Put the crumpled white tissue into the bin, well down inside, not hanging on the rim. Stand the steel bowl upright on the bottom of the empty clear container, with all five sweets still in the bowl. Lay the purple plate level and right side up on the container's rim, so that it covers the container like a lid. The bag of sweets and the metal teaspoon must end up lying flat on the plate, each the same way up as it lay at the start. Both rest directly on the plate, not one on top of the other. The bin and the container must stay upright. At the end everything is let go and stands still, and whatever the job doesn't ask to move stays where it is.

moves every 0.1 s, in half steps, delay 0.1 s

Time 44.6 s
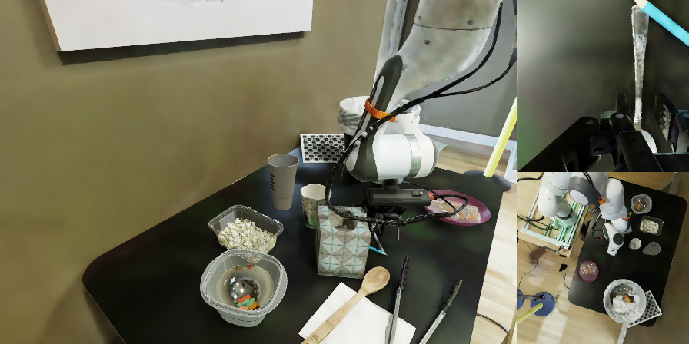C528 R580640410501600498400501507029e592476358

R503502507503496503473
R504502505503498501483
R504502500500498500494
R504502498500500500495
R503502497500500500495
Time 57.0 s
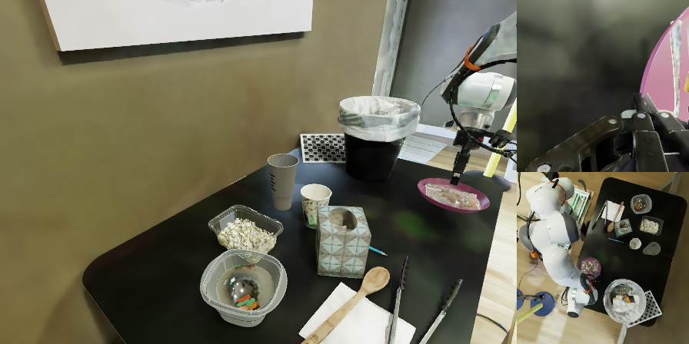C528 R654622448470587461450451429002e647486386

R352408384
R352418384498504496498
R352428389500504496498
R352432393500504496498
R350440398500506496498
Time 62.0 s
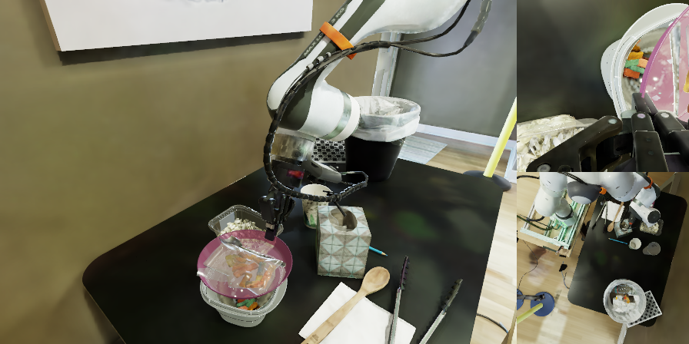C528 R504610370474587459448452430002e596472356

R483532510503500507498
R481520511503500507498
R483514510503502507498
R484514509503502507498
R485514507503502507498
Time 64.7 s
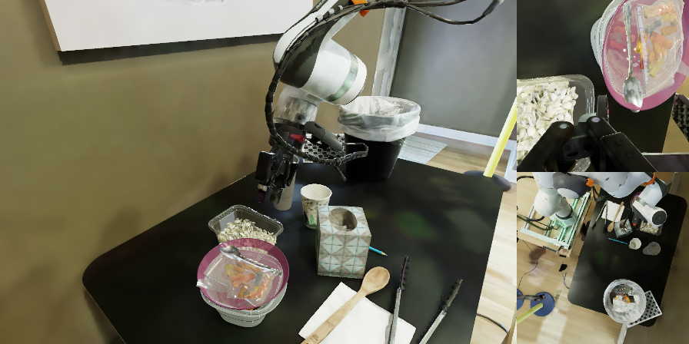C528 R503589379468586461451450429063e604464351

R532476499499500492521
R528492499499500492511
R524498500499500492500
R522496501499500492500
R521494504499500492500
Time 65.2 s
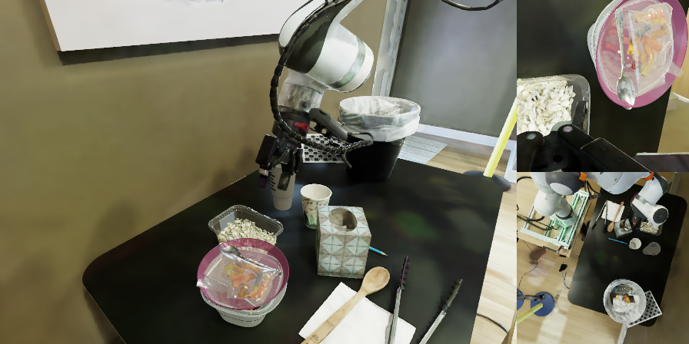C528 R505585379469587461450450429089e607461348

R517492503
R510492502
R504494500
hold
hold
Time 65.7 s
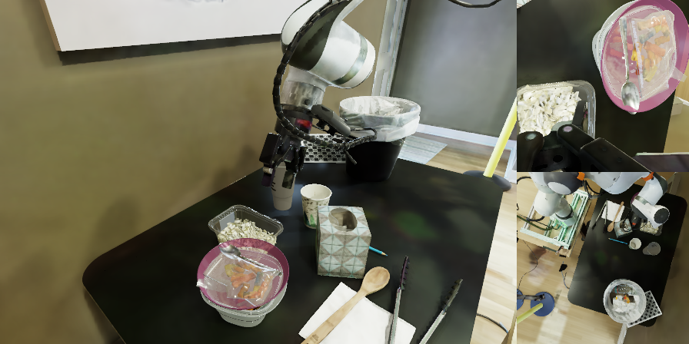C528 R507584379472587460449452429089e608461348

hold
hold
hold
hold
hold
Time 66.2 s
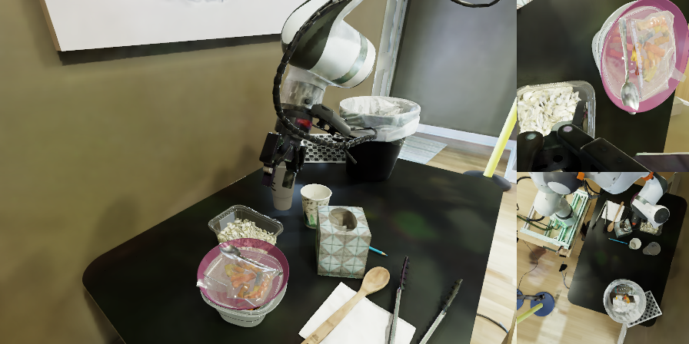C528 R507584379472587460449452429089e608461347

hold
hold
hold
hold
hold
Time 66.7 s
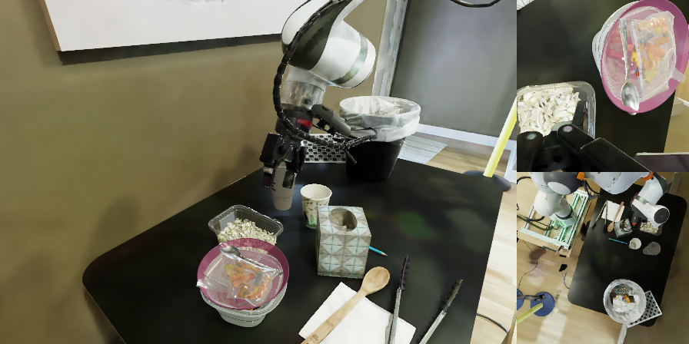C528 R507584379472587460448452429089e608461347

hold
hold
hold
hold
hold
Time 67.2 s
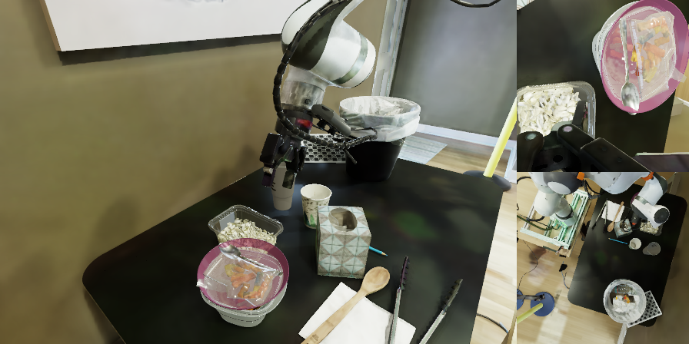C528 R507584379472587460448452429089e608461347

done
